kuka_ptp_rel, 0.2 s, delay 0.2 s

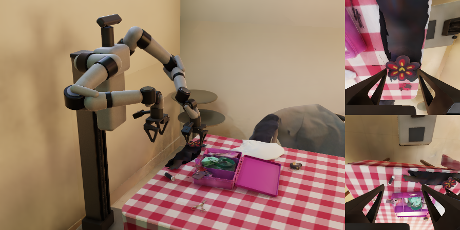R joints -5 74 -7 -141 -23 -50 -92, 310 -192 161, 0 -1 -100, 4 100 -1, 89. L joints -44 31 -72 -102 -22 53 -63, 410 58 43, 1 -1 -100, -99 15 -1, 74. Camera 906 -1659 837, -32 88 -34, 94 34 0

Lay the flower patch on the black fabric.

R: GRIP(86.7)
L: PTP_REL {A1 0.08, A2 0.05, A3 0.03, A4 -0.10, A5 0.05, A6 0.11, A7 0.15}
L: GRIP(70.1)
